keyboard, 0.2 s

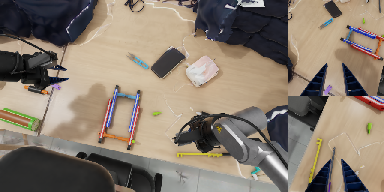R 179 792 27, -23 97 -7, -27 0 96, 22. L -291 709 241, 62 77 16, 26 0 -97, 33. Camera 911, 0 98 22, 100 0 0

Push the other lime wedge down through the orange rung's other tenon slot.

R> d4 r1 s2
